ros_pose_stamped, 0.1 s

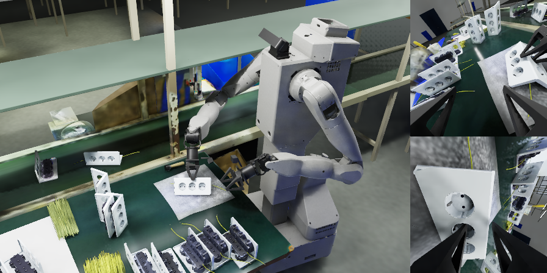R 547 73 54, 22 67 -71, 22 67 71, 48. L 445 242 126, 93 -1 -37, -14 -94 -31, 90. Camera 977 1434 1281, -28 -78 -56, -94 34 0
right_pose: {position: {x: 0.5471, y: 0.0734, z: 0.0540}, orientation: {x: 0.149, y: 0.912, z: 0.378, w: 0.061}}
right_gripper: {position: 0.0484}
left_pose: {position: {x: 0.4448, y: 0.2418, z: 0.1260}, orientation: {x: -0.814, y: 0.147, z: -0.555, w: 0.093}}
left_gripper: {position: 0.0896}

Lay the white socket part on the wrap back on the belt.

right_pose: {position: {x: 0.5483, y: 0.0746, z: 0.0557}, orientation: {x: 0.147, y: 0.910, z: 0.381, w: 0.065}}
right_gripper: {position: 0.0060}
left_pose: {position: {x: 0.4438, y: 0.2415, z: 0.1240}, orientation: {x: -0.814, y: 0.147, z: -0.555, w: 0.093}}
left_gripper: {position: 0.0894}
